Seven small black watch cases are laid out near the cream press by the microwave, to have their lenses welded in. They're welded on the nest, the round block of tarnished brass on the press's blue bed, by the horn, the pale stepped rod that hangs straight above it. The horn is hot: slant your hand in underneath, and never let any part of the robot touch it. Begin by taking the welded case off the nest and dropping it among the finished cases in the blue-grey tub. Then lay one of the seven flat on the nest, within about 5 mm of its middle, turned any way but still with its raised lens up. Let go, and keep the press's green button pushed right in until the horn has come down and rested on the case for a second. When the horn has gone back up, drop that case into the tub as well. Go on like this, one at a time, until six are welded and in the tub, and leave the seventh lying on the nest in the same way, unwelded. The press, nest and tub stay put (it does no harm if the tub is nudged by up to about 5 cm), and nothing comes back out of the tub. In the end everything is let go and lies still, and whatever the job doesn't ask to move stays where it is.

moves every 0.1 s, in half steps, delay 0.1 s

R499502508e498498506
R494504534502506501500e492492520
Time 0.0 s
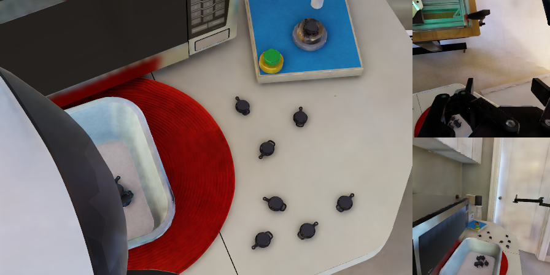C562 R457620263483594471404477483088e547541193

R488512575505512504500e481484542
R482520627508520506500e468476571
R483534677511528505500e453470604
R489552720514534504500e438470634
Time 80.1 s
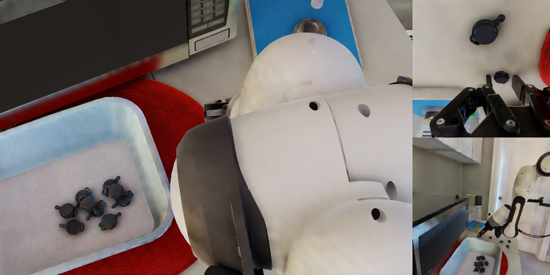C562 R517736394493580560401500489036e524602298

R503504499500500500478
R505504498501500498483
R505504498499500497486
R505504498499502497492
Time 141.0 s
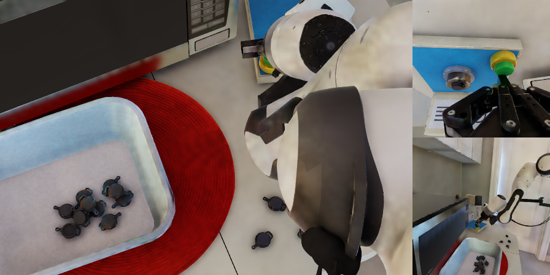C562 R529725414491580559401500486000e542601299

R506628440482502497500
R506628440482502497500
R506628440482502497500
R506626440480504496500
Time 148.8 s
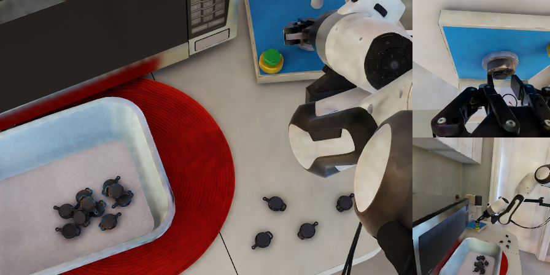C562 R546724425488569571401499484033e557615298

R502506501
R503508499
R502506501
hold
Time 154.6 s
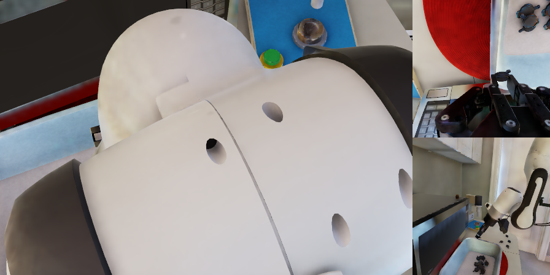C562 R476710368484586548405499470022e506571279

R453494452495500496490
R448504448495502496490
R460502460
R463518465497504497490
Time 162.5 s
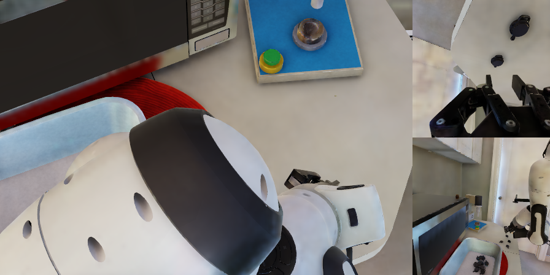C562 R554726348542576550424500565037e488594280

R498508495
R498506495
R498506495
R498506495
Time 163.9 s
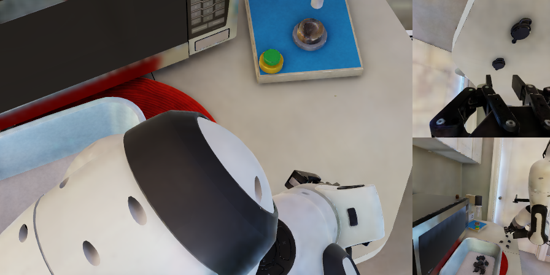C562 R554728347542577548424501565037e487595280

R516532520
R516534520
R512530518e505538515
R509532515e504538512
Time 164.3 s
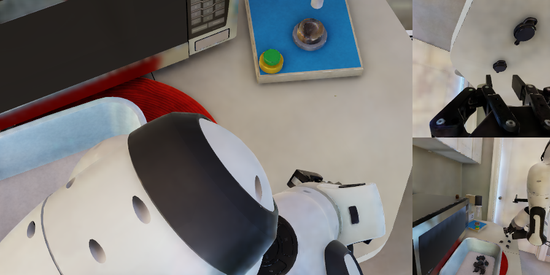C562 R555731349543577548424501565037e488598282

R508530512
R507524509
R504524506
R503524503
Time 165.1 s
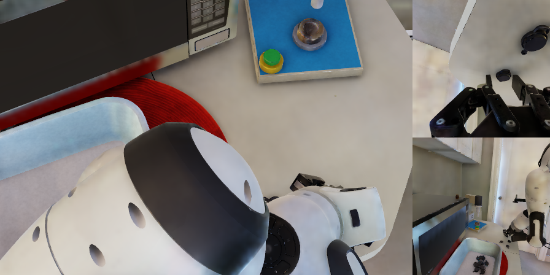C562 R557736349543577547425502566037e487604283

R498512504
R500510504
R499510502
R499510502
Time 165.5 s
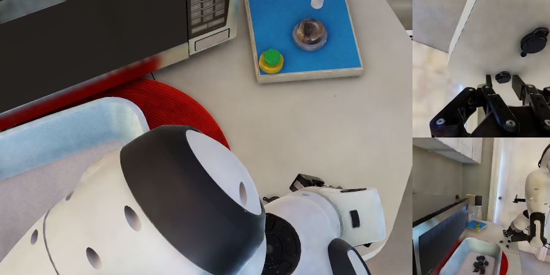C562 R556736350542577547425501566037e487605283

R499510502
R499510502
R499510502
R499510502
R499506502502498501493
R502502501502498501493
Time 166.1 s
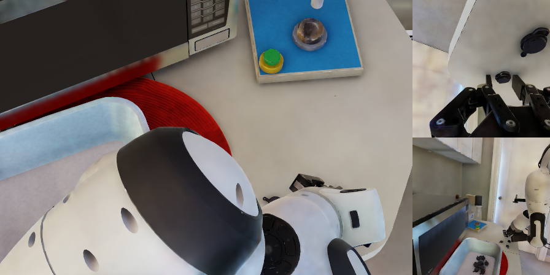C562 R556736350543577548425501566036e486605282

R503502499502498501479
R505504498501498498484
R504504495501498498486
R504504495500498500492
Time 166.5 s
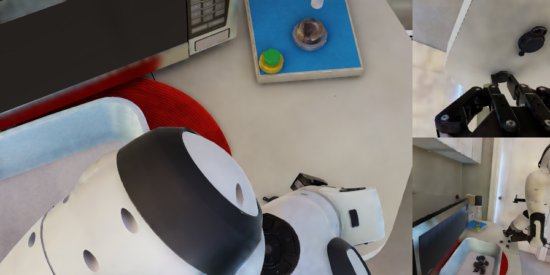C562 R556736350542577548424500566022e486605282

R504504495500498500492
R504504495500498500492
R504504495
R504504495
R504504495
R504504495
R504490502
R503474508500494500490
R499450523502490501490
R495426537502486501490
R486420559504478502490
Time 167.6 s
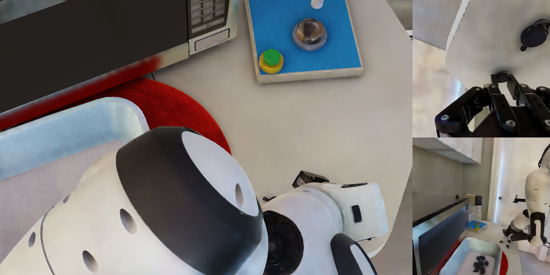C562 R557734352542576549423502563022e487604283

R480422574501474503490
R479432576501472503490
R482446586501470503490
R484456595502468501490
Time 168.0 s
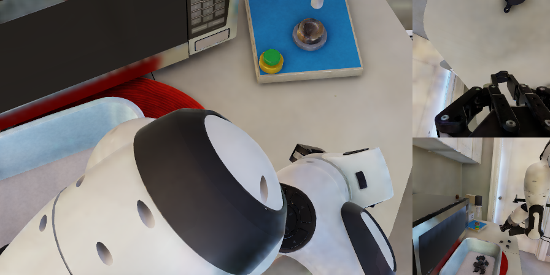C562 R555727361536576554416501555022e490599284

R484462602504466502490
R483464608504464500490
R483464610504464500490
R482464612506464500490
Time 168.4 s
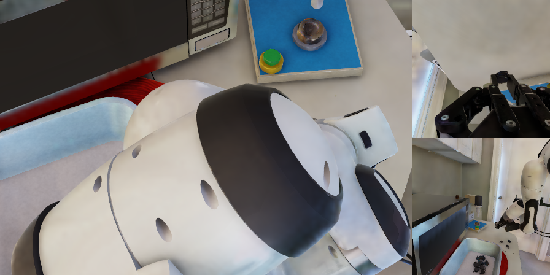C562 R553724374528576559409502542022e498597288

R479466613506464502490
R477466612506462502490
R479466613506464502490
R481464613506464500490
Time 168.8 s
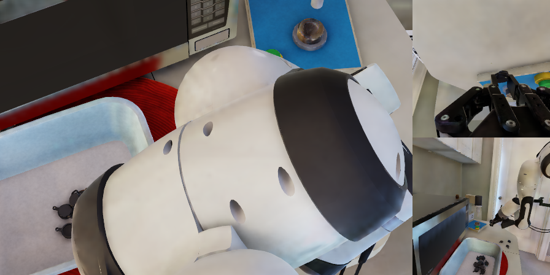C562 R550722388518576563404501527022e508597293

R482464616506464500490
R484466606507468499490
R488472603505472498490
R490476602505476498490e608512517
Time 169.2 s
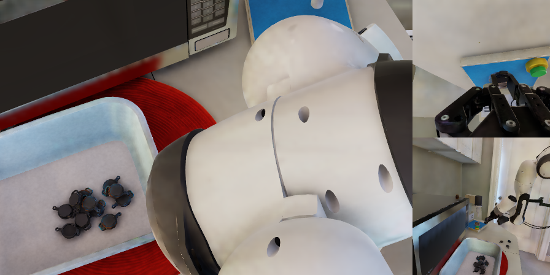C562 R548719402507575566401499511022e521599297

R490490598505480498490e600524515
R493496595505484498490
R501494572505490498490
R502500564505492498490
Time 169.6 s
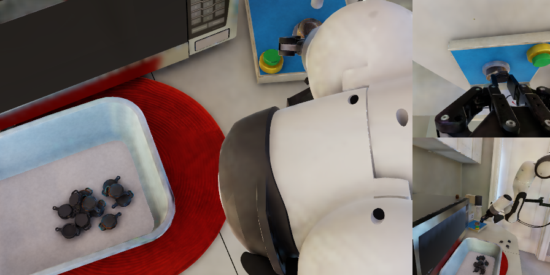C562 R546720414501575566400499502022e533602299

R502504557505494498490
R499506554505496498490
R502502548505496498490
R502500542505496498490
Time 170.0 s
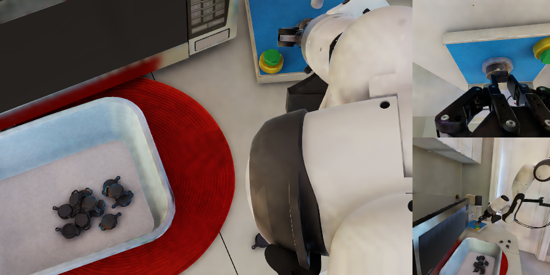C562 R546722418501574567400499502022e537606300

R504498538503496497490
R504496536
R505494535
R504494532
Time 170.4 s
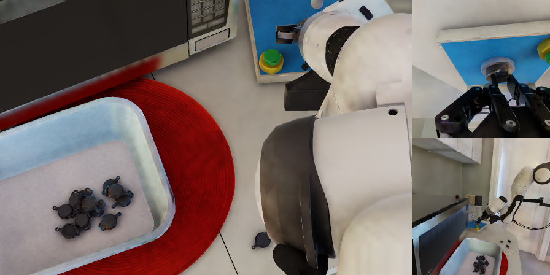C562 R546724421501574567400500502022e539609300

R506496528
R505498526
R506496522
R505496519
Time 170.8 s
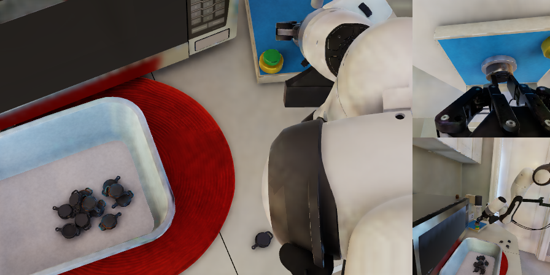C562 R546725423501574567400500501022e540611300

R504496517
R503496514
R504496512
R504496512
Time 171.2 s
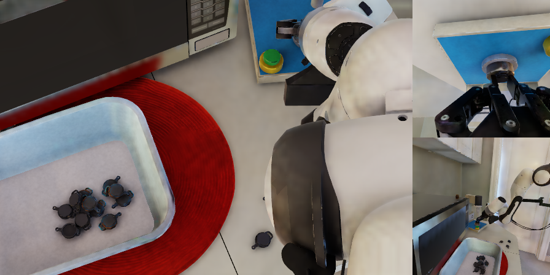C562 R546725424501574568400500501022e541612300

R504496510
R503496508
R502496505
R503496503
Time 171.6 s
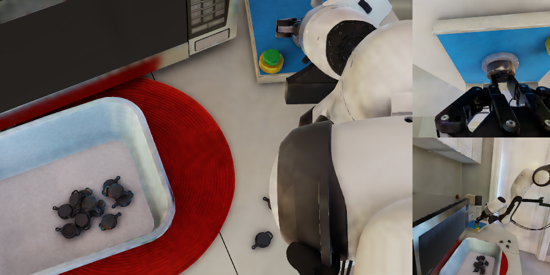C562 R546725425500573568400500500022e542613300

R503496503
R502496501
hold
hold
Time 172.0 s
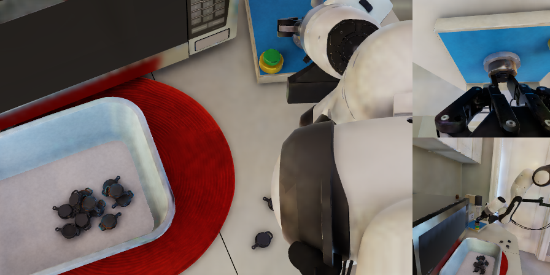C562 R546725425501573568400501500022e542613300

hold
hold
hold
hold
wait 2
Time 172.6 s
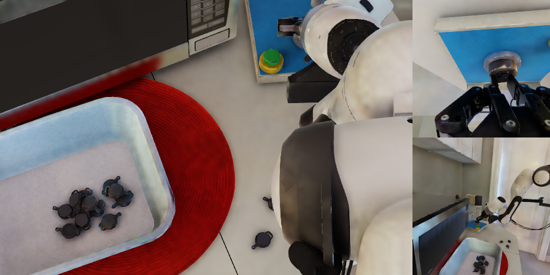C562 R547724426501573568400501500022e542613300

hold
hold
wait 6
R501498498500500500515
R501498498500500500515
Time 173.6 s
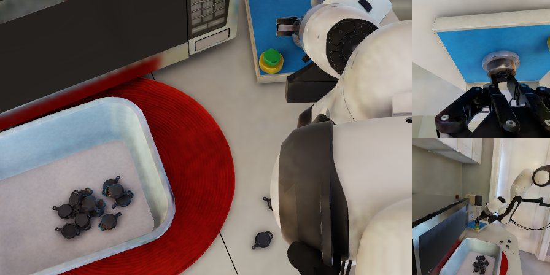C562 R546724426501573568400501500022e542613300

R501498498500500500515
R501498498500500500507
hold
hold
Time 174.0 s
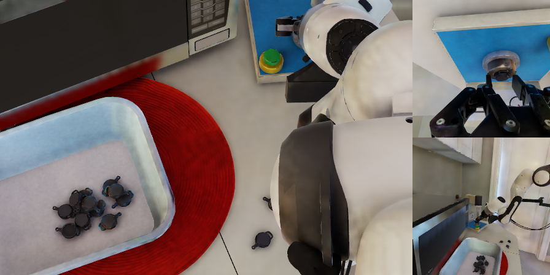C562 R546724426501573568400501500037e542613300

hold
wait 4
R499492491
R500482485
R501474472497500501500
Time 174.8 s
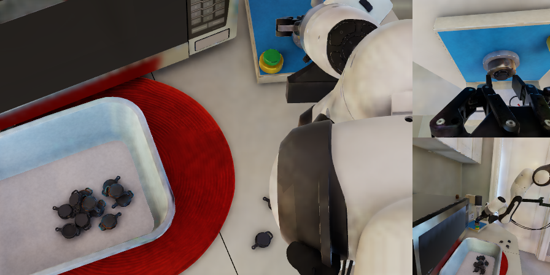C562 R546724425500573568400501500037e542612300

R501468461
R491464444488500502500
R483462430484498502500
R457476437480492501463
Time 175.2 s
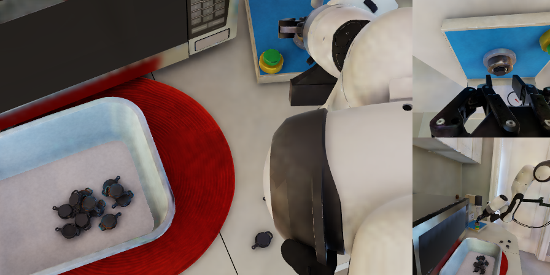C562 R546720421500574567400501499037e540606300

R442490448478490500463
R440502462478490500466
R460506477483492499476
R473506487486492498485
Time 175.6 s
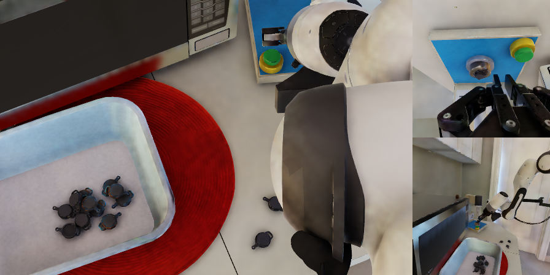C562 R537718414496579561400499494010e541597298

R486506492488492497495
R489506495491494496500
R492504499493494497500e525500497
R493504501493496495500
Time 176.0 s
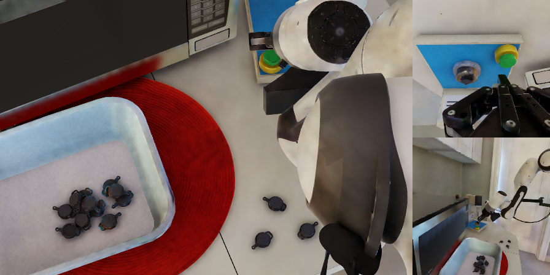C562 R532719412493582557401499490000e545595297

R501502503493498495500
R503502503493500495500
R505502504493500497500
R502502505493500497500
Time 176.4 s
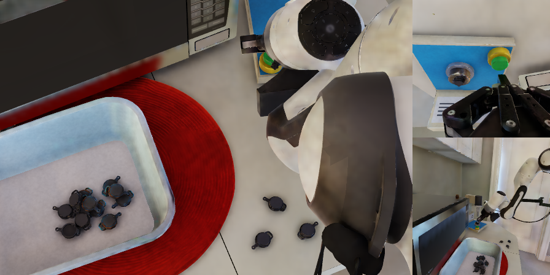C562 R529720411492583555401500487000e545595297

R507500505
R512498507
R518498510
R520498508
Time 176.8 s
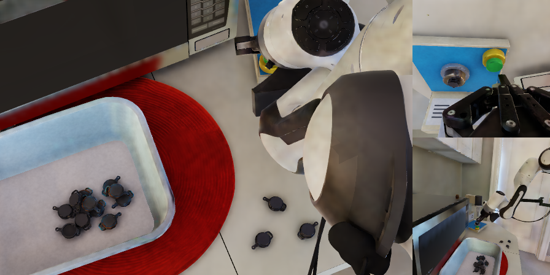C562 R527720411492584553401500486000e546595297

R520496508
R518496510
R513496510
R505498509
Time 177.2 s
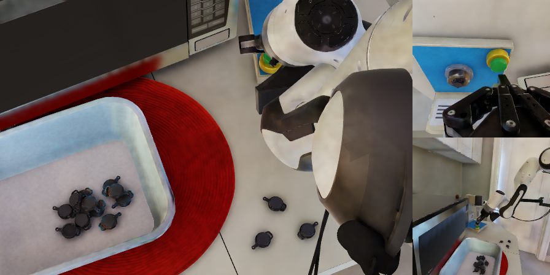C562 R529720411493585552401500487000e547595297

R499502508
R498502506
R498504506
R498504504
